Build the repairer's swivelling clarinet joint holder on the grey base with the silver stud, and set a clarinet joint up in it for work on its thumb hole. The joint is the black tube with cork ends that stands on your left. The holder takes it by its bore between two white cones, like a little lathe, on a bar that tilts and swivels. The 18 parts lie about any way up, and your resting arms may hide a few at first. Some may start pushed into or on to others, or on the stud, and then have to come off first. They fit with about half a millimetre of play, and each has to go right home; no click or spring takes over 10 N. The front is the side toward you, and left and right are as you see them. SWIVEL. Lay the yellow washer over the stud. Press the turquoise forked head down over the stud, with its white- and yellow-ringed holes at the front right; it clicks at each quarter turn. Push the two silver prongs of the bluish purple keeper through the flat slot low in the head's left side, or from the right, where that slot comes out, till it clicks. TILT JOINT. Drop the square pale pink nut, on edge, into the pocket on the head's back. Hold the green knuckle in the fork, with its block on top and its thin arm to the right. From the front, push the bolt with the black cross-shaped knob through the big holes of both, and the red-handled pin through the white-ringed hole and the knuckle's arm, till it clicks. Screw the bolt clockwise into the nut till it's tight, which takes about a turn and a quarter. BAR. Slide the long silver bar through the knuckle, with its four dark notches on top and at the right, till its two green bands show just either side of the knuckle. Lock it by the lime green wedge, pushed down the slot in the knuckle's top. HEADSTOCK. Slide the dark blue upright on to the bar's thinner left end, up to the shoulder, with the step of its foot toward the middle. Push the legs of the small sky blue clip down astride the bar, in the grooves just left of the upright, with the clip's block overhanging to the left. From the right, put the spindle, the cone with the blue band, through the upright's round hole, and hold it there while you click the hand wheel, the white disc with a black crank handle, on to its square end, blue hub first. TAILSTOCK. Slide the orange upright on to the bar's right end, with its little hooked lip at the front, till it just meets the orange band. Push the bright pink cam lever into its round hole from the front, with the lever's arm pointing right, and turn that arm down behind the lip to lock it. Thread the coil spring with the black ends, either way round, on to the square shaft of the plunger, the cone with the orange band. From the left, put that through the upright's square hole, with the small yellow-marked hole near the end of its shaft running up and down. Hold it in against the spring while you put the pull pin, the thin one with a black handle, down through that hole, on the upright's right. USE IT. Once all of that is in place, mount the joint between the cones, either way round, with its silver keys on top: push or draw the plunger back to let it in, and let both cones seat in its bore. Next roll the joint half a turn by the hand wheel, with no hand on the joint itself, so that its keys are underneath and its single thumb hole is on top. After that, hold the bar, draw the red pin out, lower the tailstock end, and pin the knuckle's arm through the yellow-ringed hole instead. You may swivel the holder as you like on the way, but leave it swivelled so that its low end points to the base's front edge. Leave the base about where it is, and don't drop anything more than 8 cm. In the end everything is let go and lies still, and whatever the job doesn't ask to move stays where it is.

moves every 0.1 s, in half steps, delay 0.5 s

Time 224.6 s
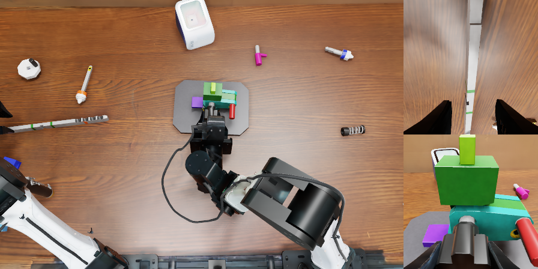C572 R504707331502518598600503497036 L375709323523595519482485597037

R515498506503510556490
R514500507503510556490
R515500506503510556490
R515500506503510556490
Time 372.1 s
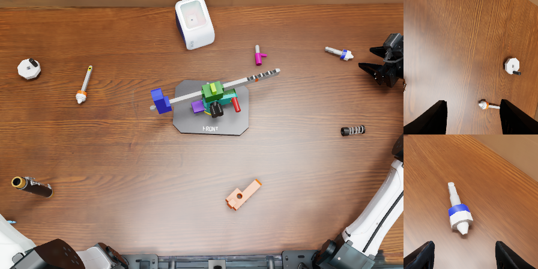C572 R614715377436548560560483578051 L384656300466589531477460589045

L478516444511456469500
L480518445513456470500
L481522446513456470500
R502496501 L485524448513456470500
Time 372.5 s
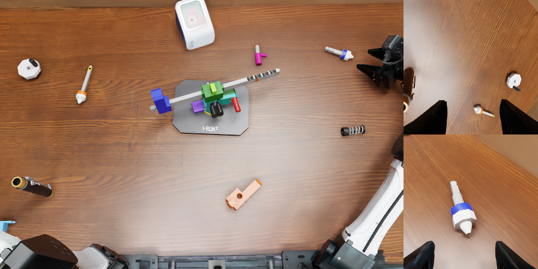C572 R614716377435547560560484578051 L378658290473592527451463579045

R502496501 L485526448513456470500
R502496501 L485532448514456469500
R502496501 L487538448514456469500
R502496501 L489554449514456469500
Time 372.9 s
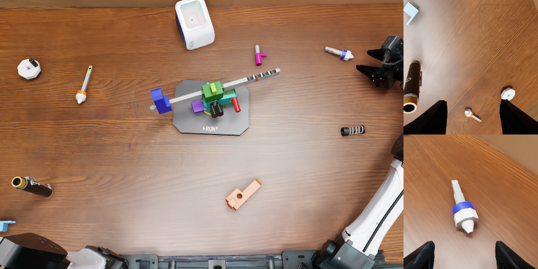C572 R613716376435547559560485578051 L374660280480594526430467563045

R502496501 L491572450514456466500
R502496501 L499566466510468471500
R502496501 L501576474510474475500
R502496501 L505584479509478480500
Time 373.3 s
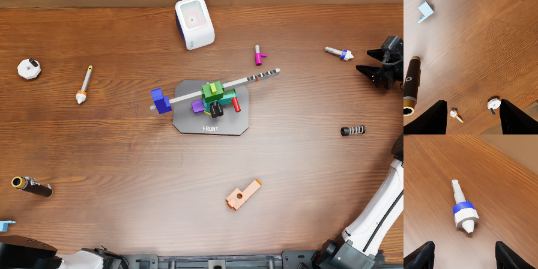C572 R613716376435547559560485578051 L369663271485594529414473543045

R502496501 L506598473509476477500
R502496501 L512572479506482480500
R501496503 L516574480506482480500
R501496503 L519584479505482482500
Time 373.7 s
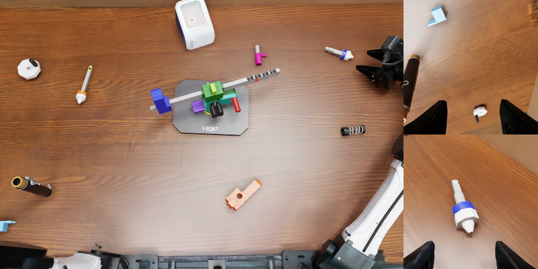C572 R613716376435547559560485578051 L367670264489594532405481524045

R502496501 L525600474507480478500
R502496501 L526576479506484480500
L531572480505484482500
R501496503 L532574481507486483500
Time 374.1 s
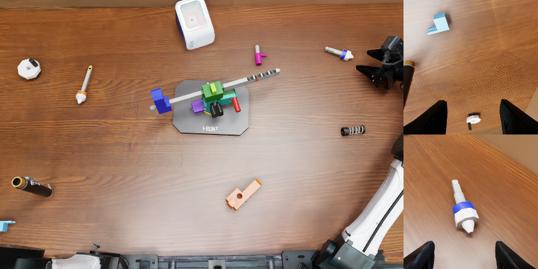C572 R613716376435547559560485578051 L365681261491593535402486515045

R502496501 L538578480505484482500
R502496501 L537566482505486482500
R502496501 L533554487504488483500
L531548487505488486500
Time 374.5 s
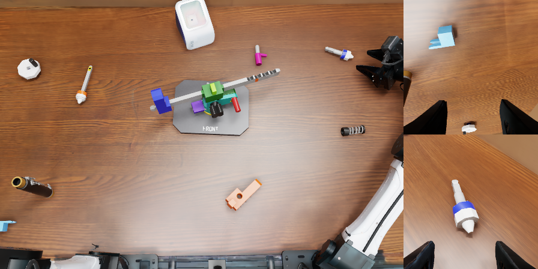C572 R613716376435547559560485578051 L366692258493593537401490507045

L530546489505490486500
L531542490505490486500
L530536491505492486500
L530536491505492486500
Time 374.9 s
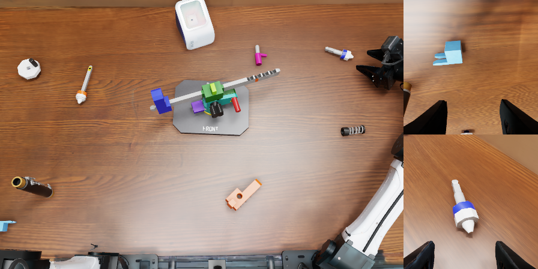C572 R613716376435547559560485578051 L368701256494592538400493502045

L530536491503492488500
L530538491502492487500
L529532493502492487500
L524526493502492489500
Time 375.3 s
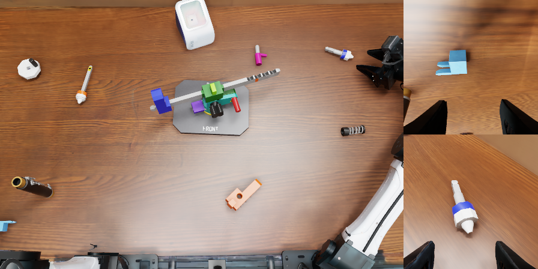C572 R613716376435547559560485578051 L370705255495592539400495499045

L522522493502494489500
L523520494502494489500
L522520496502494489500
L523520494502494489500
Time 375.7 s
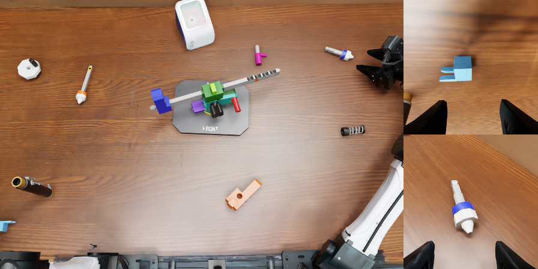C572 R613716376435547559560485578051 L371708254495592540400496497045

L518514495501496491500
L511508498502498494500
L507506500
L504504501
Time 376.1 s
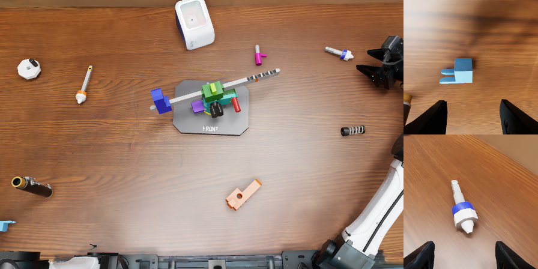C572 R613716376435547559560485578051 L371708254495592540400496496045

L503502499
hold
hold
hold
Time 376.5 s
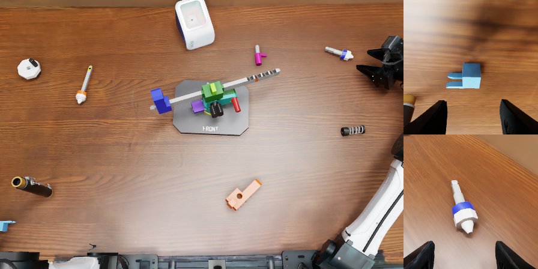C572 R613716376435547559560485578051 L373710253497591541400500494045

hold
L499520509499504502500
L499536516499506502500
L504546522498508499500
L506534519499508497500
L504526519
L500524517
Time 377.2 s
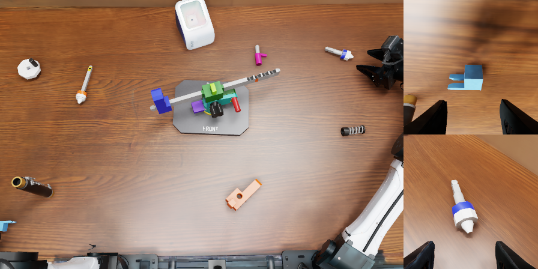C572 R613716376435547559560485578051 L373711253498591541400500494045

L504524519
L508522517
L506520516
L504518515
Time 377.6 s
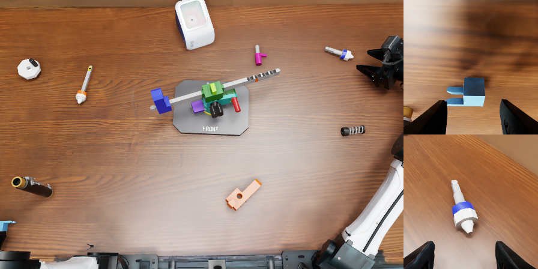C572 R613716376435547559560485578051 L373717255499591541400501496045

L504518515
L504518515
L504512512
L505508511
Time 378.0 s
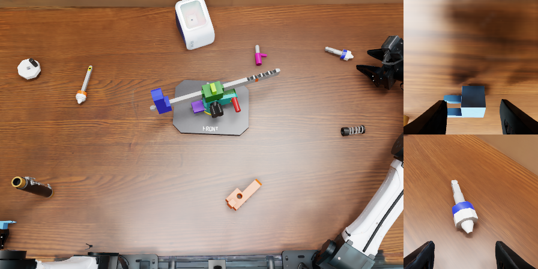C572 R613716376435547559560485578051 L373720256499591541400501497045

L502504508
L502504508
L502504508
L502502508
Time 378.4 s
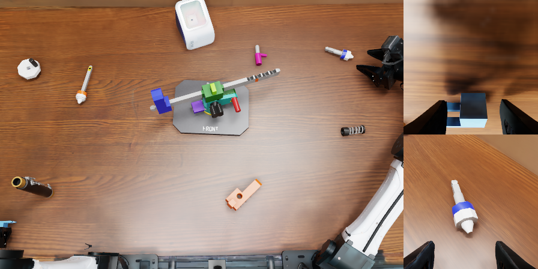C572 R613716376435547559560485578051 L373723257499591541400501497045

L503502507
L502502504
hold
hold
hold
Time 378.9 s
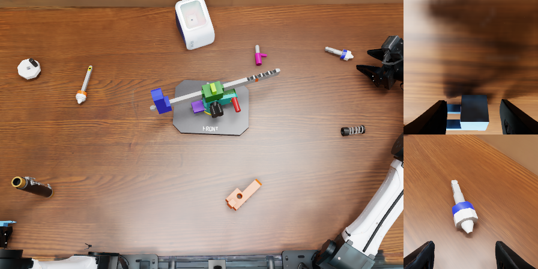C572 R613716376435547559560485578051 L373723258500591541400501497045

hold
L499500497499500502460
L499500497499500502460
L501500498500500500480
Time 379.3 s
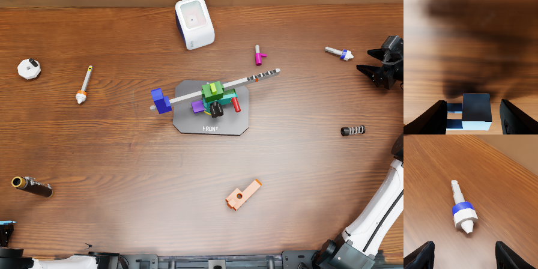C572 R613716376435547559560485578051 L374723259500591541400501498045

L501500498500500500481
L500500500500500500481
L500500500500500500481
hold
hold
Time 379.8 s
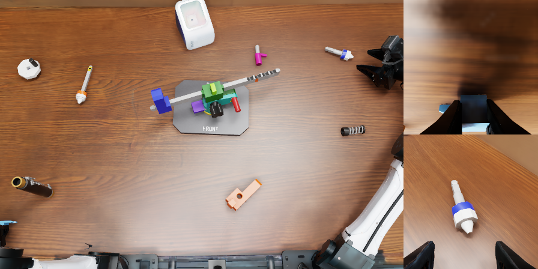C572 R613716376435547559560485578051 L374723259500591541400501498020

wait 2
L500488500
L500476500
L494458501
L492442502
L470416511501506513490
L453396519504510519490
L447372532505518525490
L447358542506524526490
L457344548507528529490
L467340552509532530490
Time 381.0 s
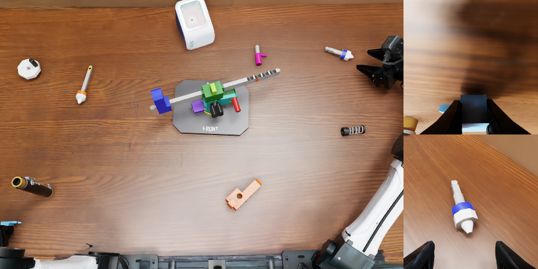C572 R613716376435547559560485578051 L377721258505591540400507498020

L485346558512538532490
L496354565513542533490
L510374570515546535490
L517388570517550536490
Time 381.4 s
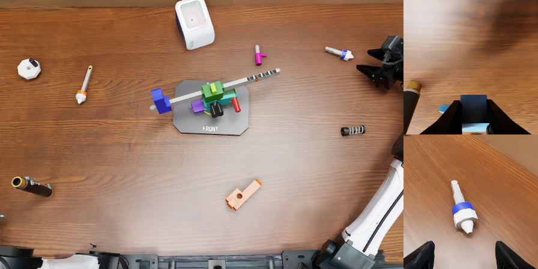C572 R613716376435547559560485578051 L373705263505592540400503506020

L526408569516550533490
L530418566516550533490
L534426567517550531490
L536428564519550532490
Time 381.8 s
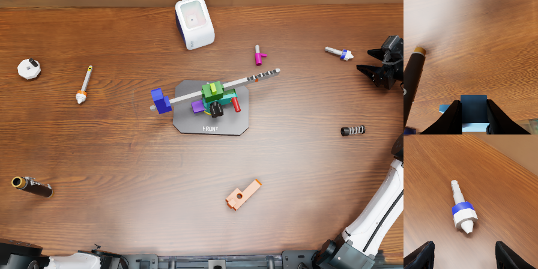C572 R613716376435547559560485578051 L372686271504591541403494524020

L539432563519552532490
L539434563521552534490
L542438563522552532490
L541438560522550532490
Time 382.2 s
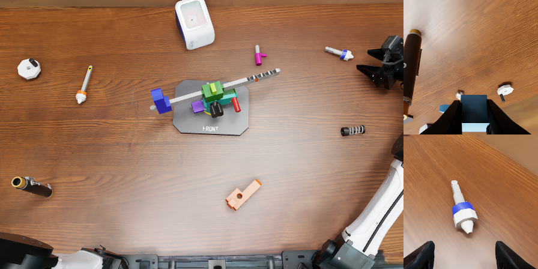C572 R613716376435547559560485578051 L376677282504590544414481547020

L543442561523550533490
L544446559523550533490
L551450557523552530490
L554458552522552527490
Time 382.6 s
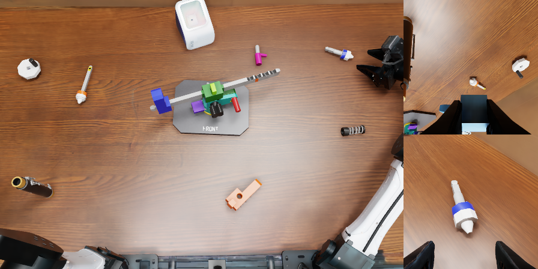C572 R613716376435547559560485578051 L383673291508588547430471566020

L558464550522552527490
L560468546524552526490
L564470544524550526490
L566470542524550526490
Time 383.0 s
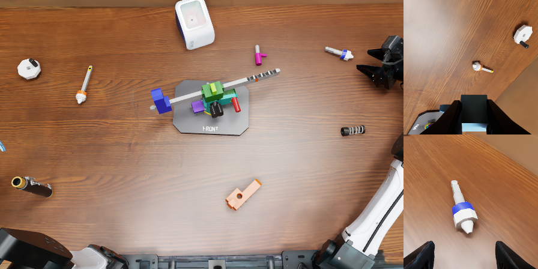C572 R613716376435547559560485578051 L390669300509585551453458578020

L569472540523550523490
L569472537523552523490
L570472536525552524490
L571472534527552524490
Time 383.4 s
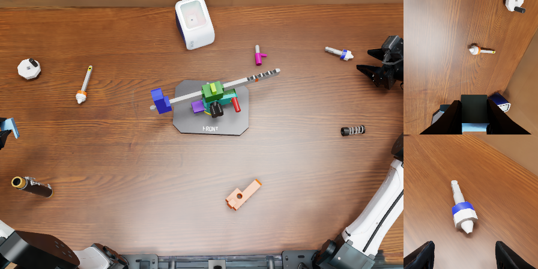C572 R613716376435547559560485578051 L398667309512583555479448583020

L575472529527550524490
L576472528527550524490
L578472524527550521490
L576474523529550522490
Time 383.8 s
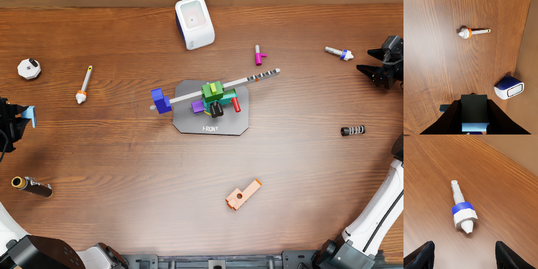C572 R613716376435547559560485578051 L408667316518580558505441580020

L577476521529550522490
L580476518529550522490
L580474514530550520490
L580474511531550519490
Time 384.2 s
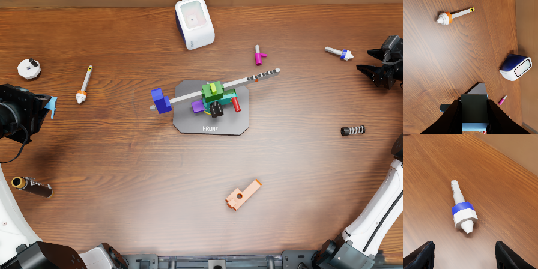C572 R613716376435547559560485578051 L419666321524576560531435570020

L581474509531550519490
L583474506532550520490
L583476503534550518490
L581478502534550518490
